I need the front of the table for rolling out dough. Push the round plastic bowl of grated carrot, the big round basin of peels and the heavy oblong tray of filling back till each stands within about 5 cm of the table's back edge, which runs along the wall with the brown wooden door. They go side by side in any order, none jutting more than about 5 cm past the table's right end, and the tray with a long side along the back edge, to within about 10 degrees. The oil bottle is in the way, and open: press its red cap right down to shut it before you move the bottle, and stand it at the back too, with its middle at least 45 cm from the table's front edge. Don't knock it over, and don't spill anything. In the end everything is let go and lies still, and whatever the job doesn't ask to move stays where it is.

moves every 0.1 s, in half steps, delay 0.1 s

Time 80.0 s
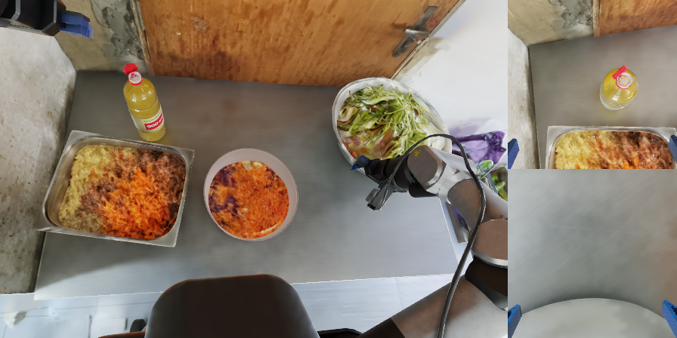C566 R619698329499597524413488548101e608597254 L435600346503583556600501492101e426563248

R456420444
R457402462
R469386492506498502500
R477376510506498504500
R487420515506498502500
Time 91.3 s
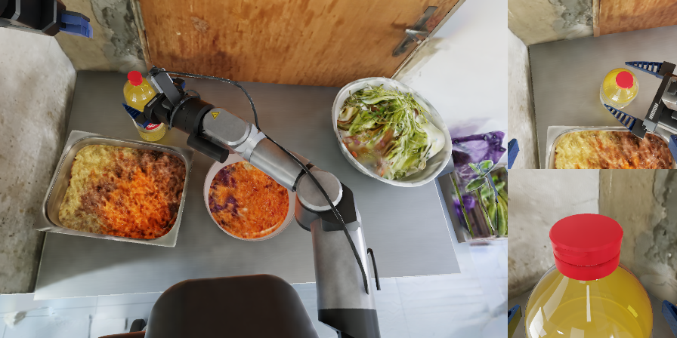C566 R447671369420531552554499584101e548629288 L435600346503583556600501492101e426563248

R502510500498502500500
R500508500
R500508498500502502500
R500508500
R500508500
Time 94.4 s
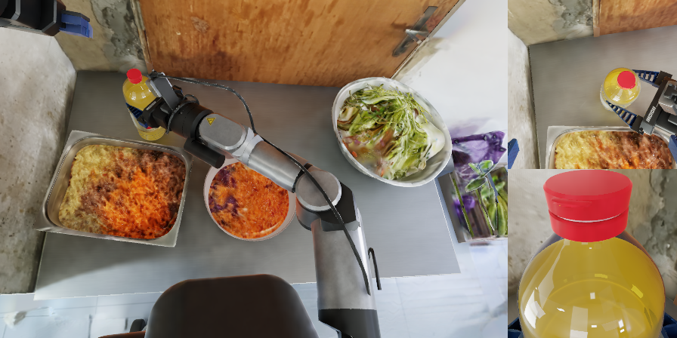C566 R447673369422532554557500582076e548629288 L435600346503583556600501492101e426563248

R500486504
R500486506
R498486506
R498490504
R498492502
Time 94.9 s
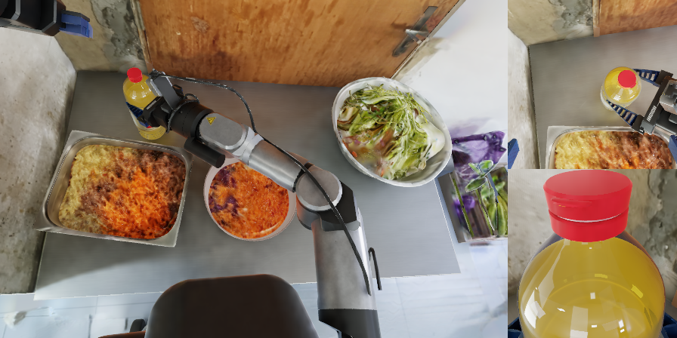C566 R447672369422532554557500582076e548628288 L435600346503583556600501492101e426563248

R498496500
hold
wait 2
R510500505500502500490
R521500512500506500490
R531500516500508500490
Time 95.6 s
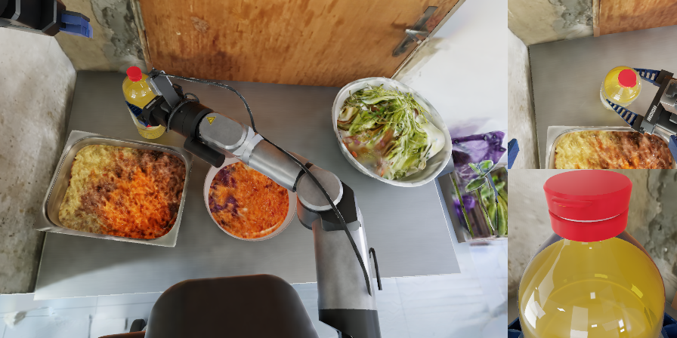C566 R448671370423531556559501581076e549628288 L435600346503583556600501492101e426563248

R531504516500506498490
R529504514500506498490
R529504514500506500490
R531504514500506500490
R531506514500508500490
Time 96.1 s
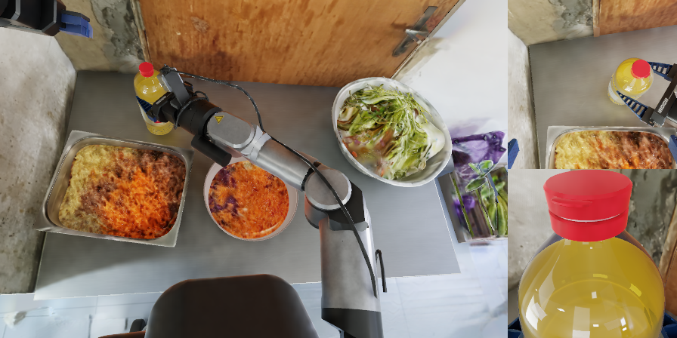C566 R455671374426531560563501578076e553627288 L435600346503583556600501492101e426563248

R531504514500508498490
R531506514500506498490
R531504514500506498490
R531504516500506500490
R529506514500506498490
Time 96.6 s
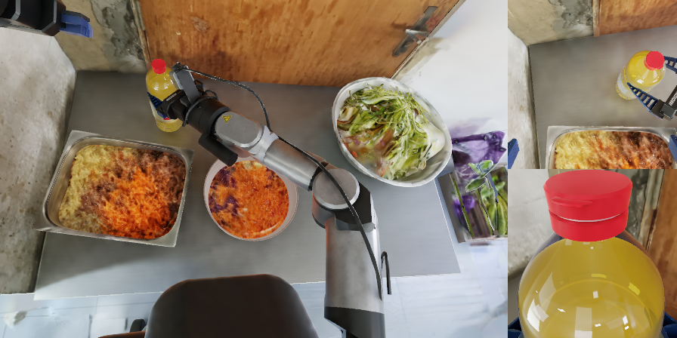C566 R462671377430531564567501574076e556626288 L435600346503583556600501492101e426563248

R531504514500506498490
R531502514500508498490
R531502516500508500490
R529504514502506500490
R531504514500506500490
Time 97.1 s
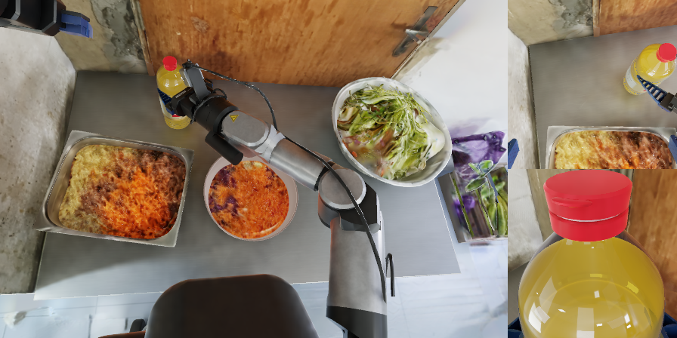C566 R468671380433531568571500570076e559626288 L435600346503583556600501492101e426563248

R531504514500506498490
R531504514500506498490
R531504514500506498490
R531504516500508498490
R531504516500508498490
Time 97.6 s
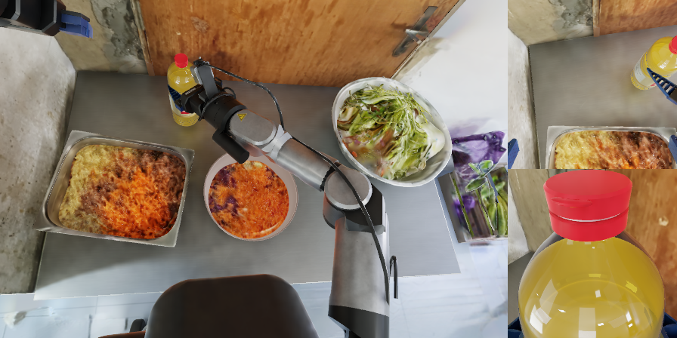C566 R475671384437531571575500566076e561626288 L435600346503583556600501492101e426563248

R529502514500506500490
R531502514500506500490
R533504515500508498490
R533504517500508498490
R531504514502506498490
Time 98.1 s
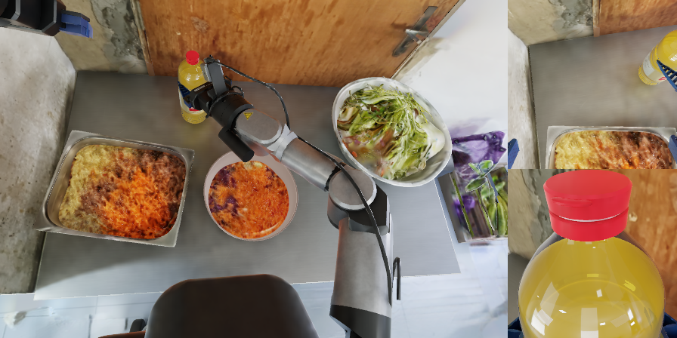C566 R481671387441531575579500562076e563625288 L435600346503583556600501492101e426563248

R531502514502506500490
R533502517500508500490
R533502517500508500490
R533502517500506498490
R535504517500506498490
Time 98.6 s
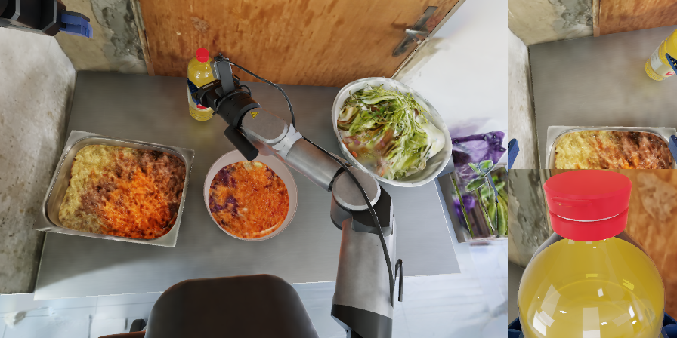C566 R488671391445531578582501557076e565625287 L435600346503583556600501492101e426563248

R533504517500508498490
R533504515500508498490
R533504515500506498490
R533500517500506498490
R533502517500508498490
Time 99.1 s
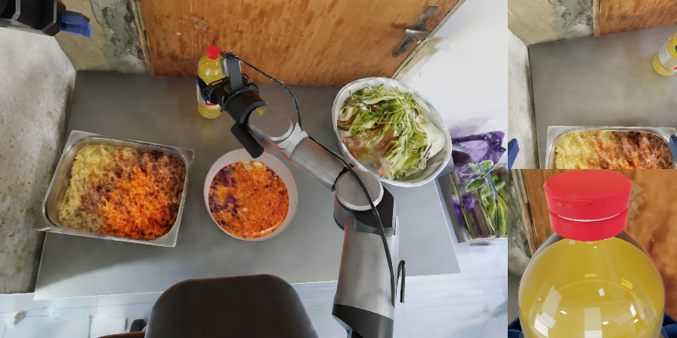C566 R494671394450531581585501553076e566625287 L435600346503583556600501492101e426563248

R533504517500508498490
R533502517502506498490
R535502517502506498490
R535504515500508500490
R533504515500508500490
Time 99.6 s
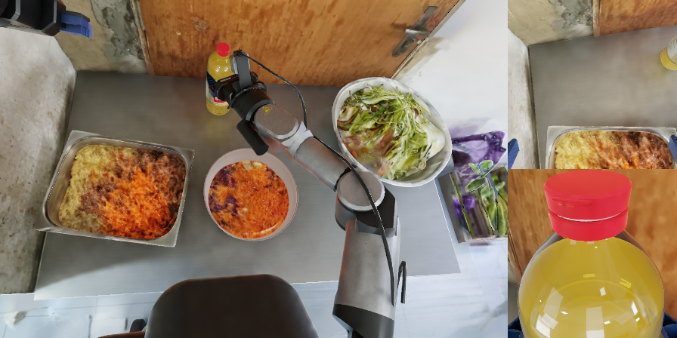C566 R501671397454531583588500548076e567626287 L435600346503583556600501492101e426563248

R531504514500506498490
R529512512500506498490
R525518510
R516522505
R506522502
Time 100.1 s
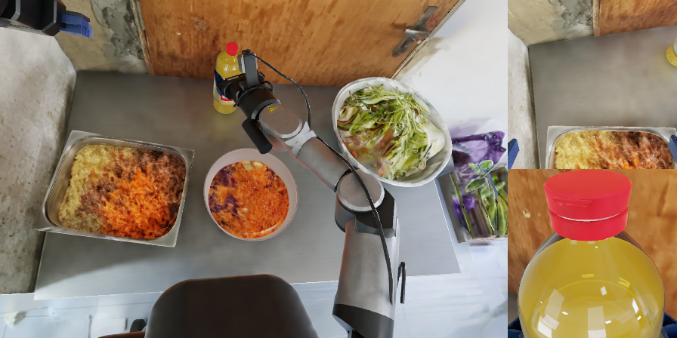C566 R506674400457531585589500545076e567627287 L435600346503583556600501492101e426563248

R502514500500502500526
R502508498500502500526
R504504500500500500521
R504514496
R506518496
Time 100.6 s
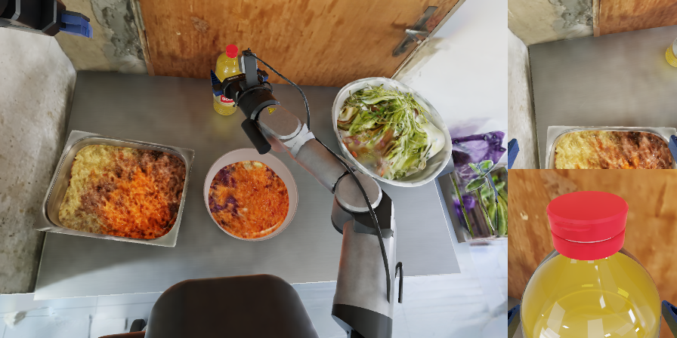C566 R506673401457529586590500544100e567628286 L435600346503583556600501492101e426563248

R504518494
R502514496
R519482465
R533454434
R522432420
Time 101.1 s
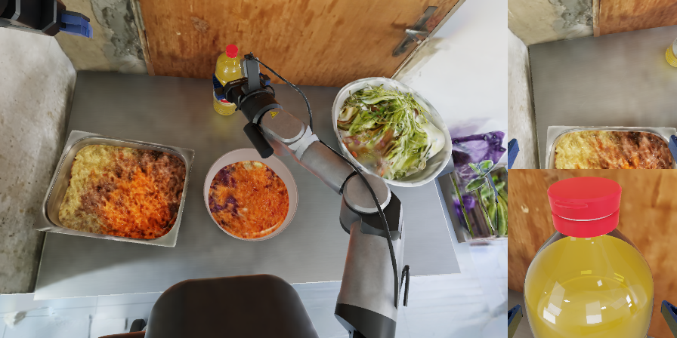C566 R510671394458531586590501544100e573623285 L435600346503583556600501492101e426563248

R499428416
R469424415
R452424418
R462452449
R485482483
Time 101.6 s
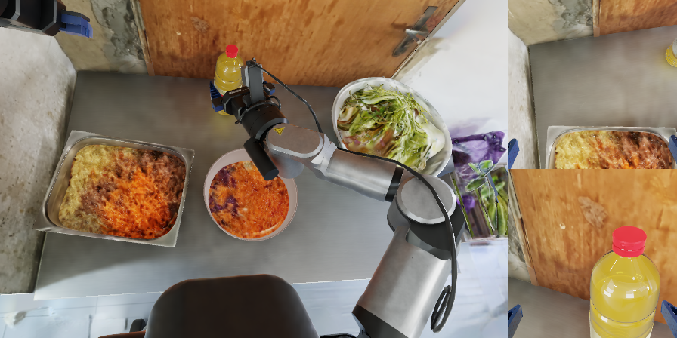C566 R504654375457530585589501545100e584608281 L435600346503583556600501492101e426563248

R504500500
hold
hold
R494500500498500500500e496498502
R476502494494502506500e485500507
R449504486489504515500e473506514
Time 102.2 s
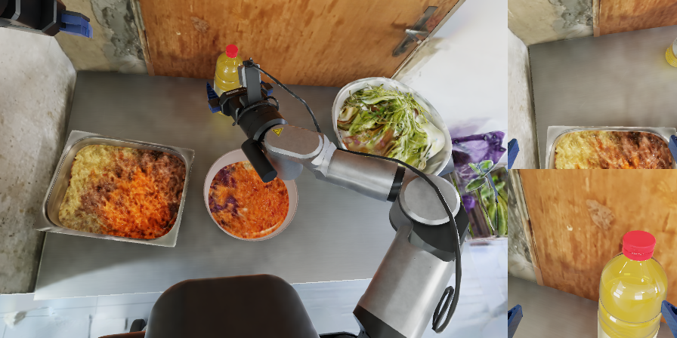C566 R503655375458532585590502543100e581607281 L435600346503583556600501492101e426563248

R422506474482506523500e458512521
R403516460474508526500e448514524
R386526443466508529500e438518525
R376534422458508529500e430522523
R369542399452508526500e422524520
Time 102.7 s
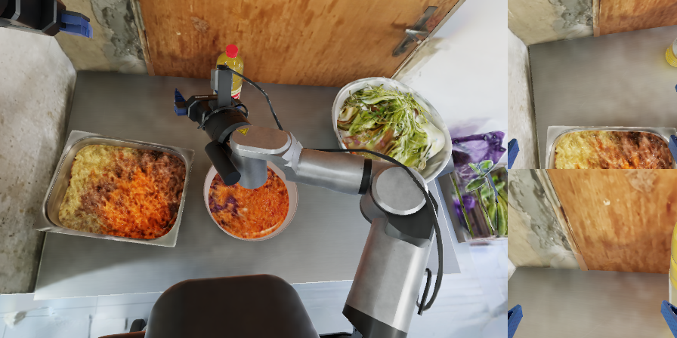C566 R479661363457545578589533530100e568610286 L435600346503583556600501492101e426563248

R364546373446506524500e417526516
R366550347442504520500e415528511
R375548326439502515500e415528505
R389544309437498509500e416528499
R405534300438494503500e420526494
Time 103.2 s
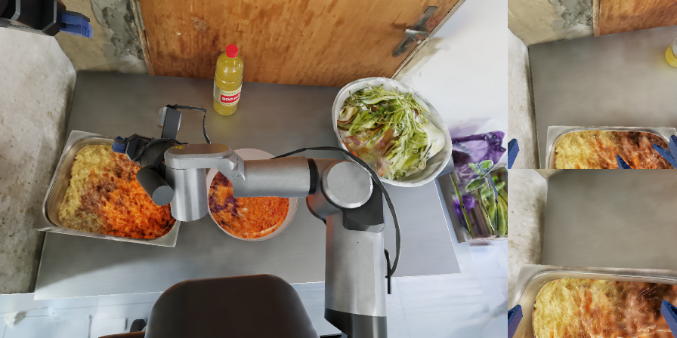C566 R449675323452573548584554501100e548617288 L435600346503583556600501492101e426563248

R426522298442492497500e425524490
R445510307446490496500e433522487
R461502326454490494500e443520485
R477496358462490493500e453516486
R486492393472490494500e465512489
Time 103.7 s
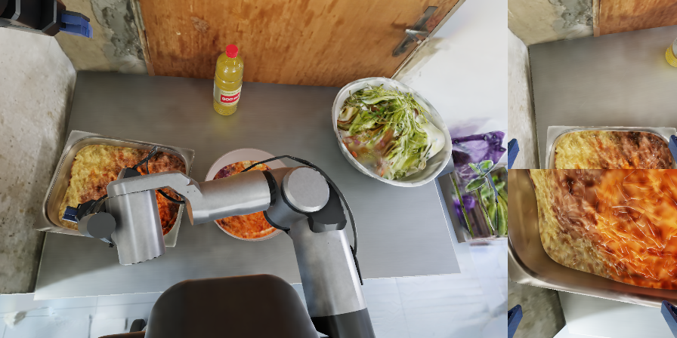C566 R437678276455589507588546485100e533621286 L435600346503583556600501492101e426563248

R493492439484494497500e479508492
R494496475494498500500e490504497
R496498494
hold
hold
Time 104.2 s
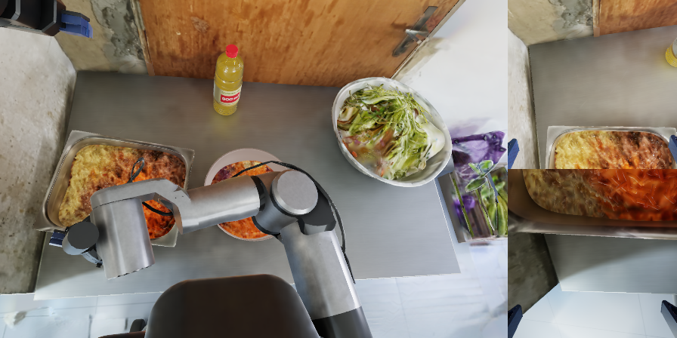C566 R436677269456590500589543484100e530623285 L435600346503583556600501492101e426563248

hold
R498510500
R500522502
R502532502
R502532500
R502530500e504496502
R502532500e504492502
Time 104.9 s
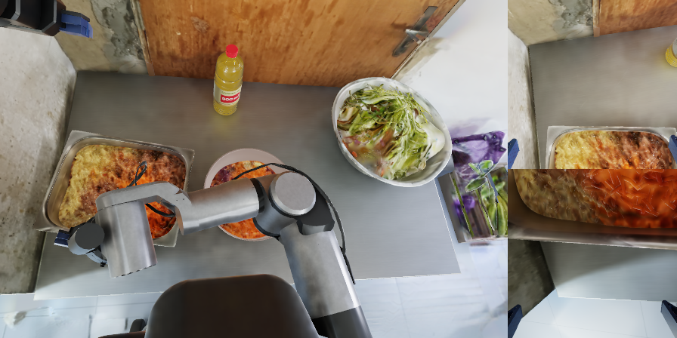C566 R436683269455589500588544484100e530626285 L435600346503583556600501492101e426563248

R504532506
R504530506
R502530504
R502532502
R502532502
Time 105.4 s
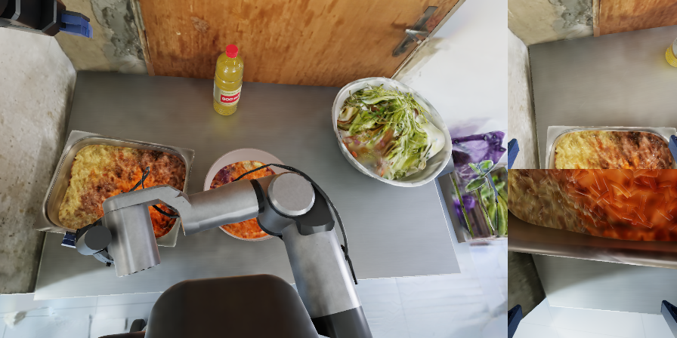C566 R436691270455590500588544484100e531626285 L435600346503583556600501492101e426563248

R502530502e500498500
R502530502e500496500
R504532506
R503532508
R502530504
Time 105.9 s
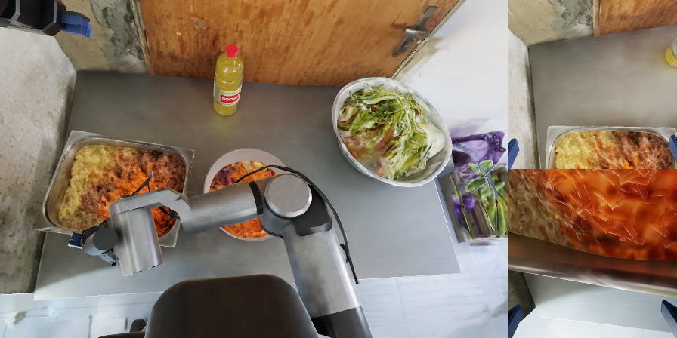C566 R436698271456590500588544484100e531628284 L435600346503583556600501492101e426563248

R503526510
R503522518
R504522524
R504518520
R506510523502502500500e504488502
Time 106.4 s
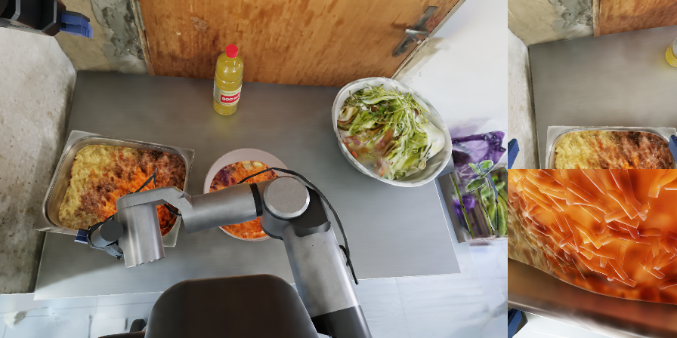C566 R437703274456590500588544484100e532630284 L435600346503583556600501492101e426563248

R504504528504500500500e502482504
R507502539508500499500
R507502543508502499500
R507502543508502499500
R509502545508502499500
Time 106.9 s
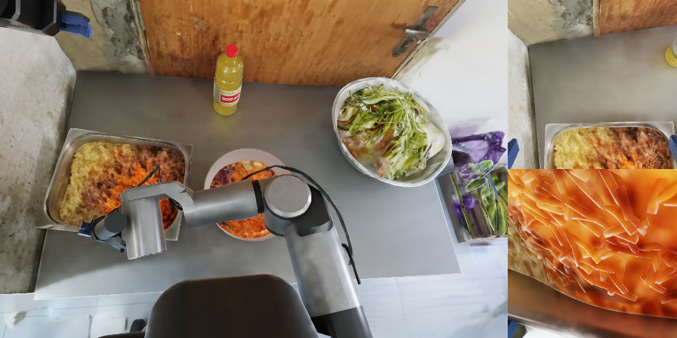C566 R437703279455589502588545486100e532629285 L435600346503583556600501492101e426563248

R508502547508502499500
R509502545508502499500
R509502545508502499500
R509502545508502497500
R508502547508504497500
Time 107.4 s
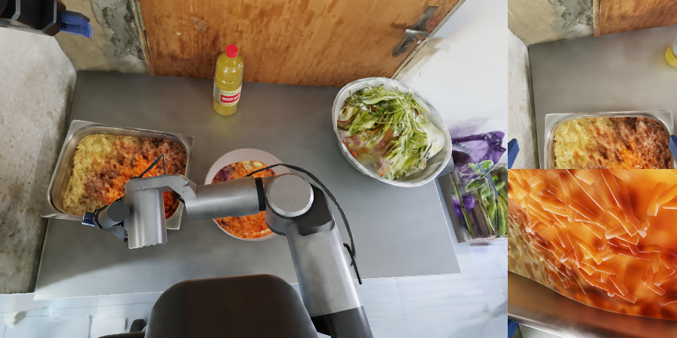C566 R438703287456589507589545489100e533628285 L435600346503583556600501492101e426563248

R509502543508504499500
R509504541508500499500
R511504543510500499500
R510502547510502499500
R511502543508502499500
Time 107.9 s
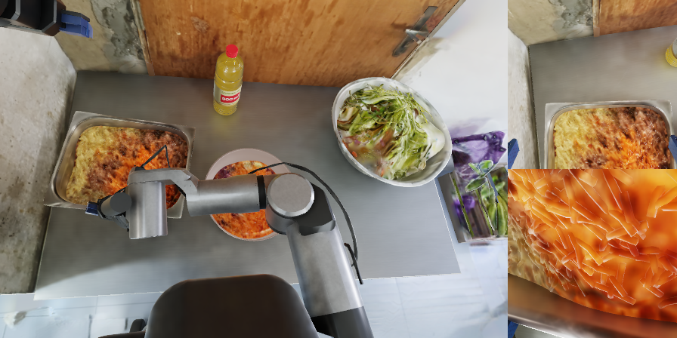C566 R438704294456589512589545492100e533627285 L435600346503583556600501492101e426563248

R511500545508502499500
R511500545508502499500e502486502
R511500545508502499500e502486502
R512500545510502497500
R511500545508502499500
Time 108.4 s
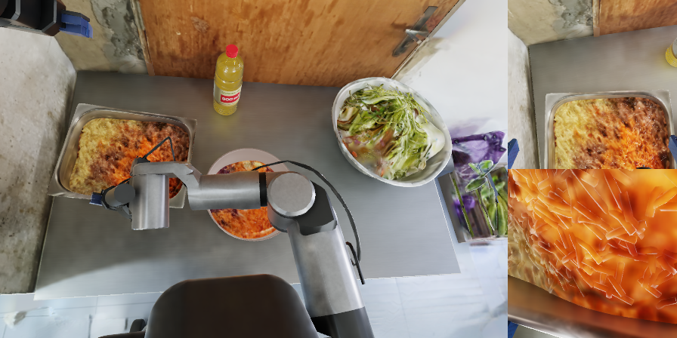C566 R439704301456589516589545494100e534626286 L435600346503583556600501492101e426563248

R511502545508500499500
R511500545508500499500
R511500541508502499500
R511500541508502499500
R513500543510500499500
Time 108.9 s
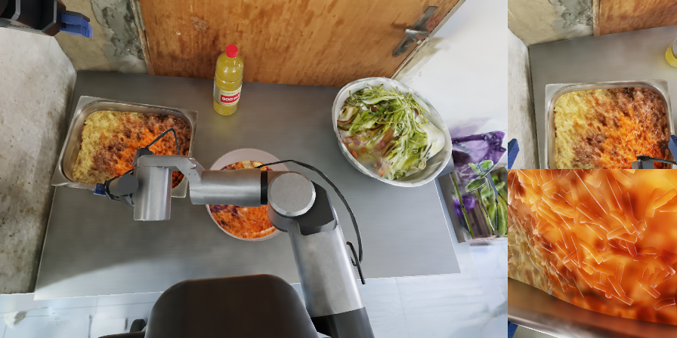C566 R440704308457588520589545498100e534626286 L435600346503583556600501492101e426563248

R512500547510500499500
R512500545508500499500
R513500543508502499500
R511500541508500501500
R511500541508500499500
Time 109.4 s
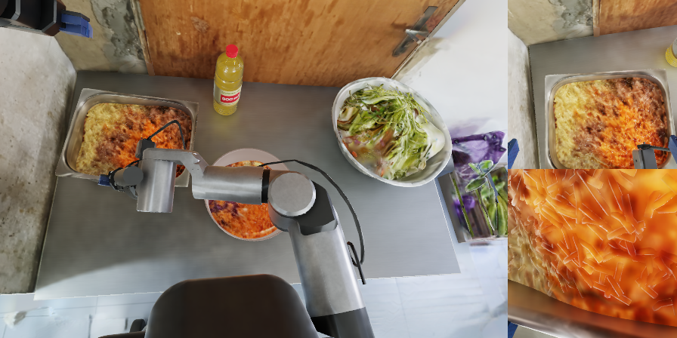C566 R442704316456586525589545502100e534626286 L435600346503583556600501492101e426563248

R513500543508500499500
R511500541508500499500
R511500541508500501500
R511500541508500499500
R513500541508500499500
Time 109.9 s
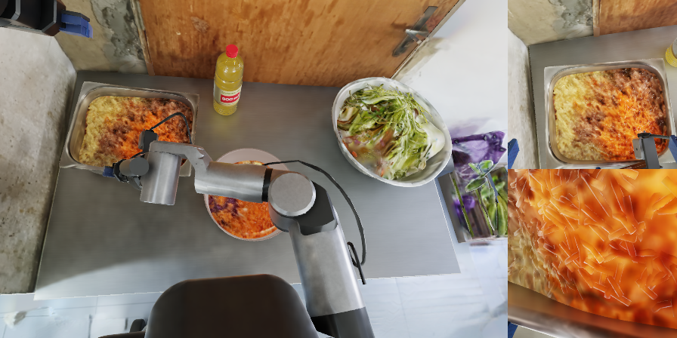C566 R443704324456585529590544507100e534626286 L435600346503583556600501492101e426563248

R511500541508500499500
R511500539508500501500
R511500541508500501500
R513500539506500498500
R513498541508500499500
